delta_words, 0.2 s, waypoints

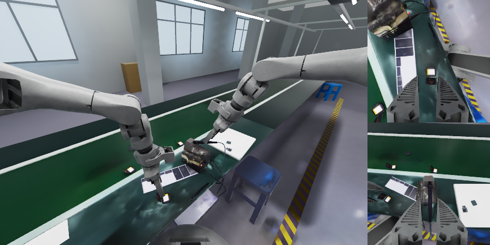R 131 426 569, -33 90 29, 68 1 74, 50. L -105 557 381, 13 99 4, 31 0 -95, 63. Base. Camera 634, 0 50 87, 100 0 0

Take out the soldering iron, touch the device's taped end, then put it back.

R left 1 down 2 tipaway 0 open 1 L left 7 up 5 away 2 open 1 B500500500
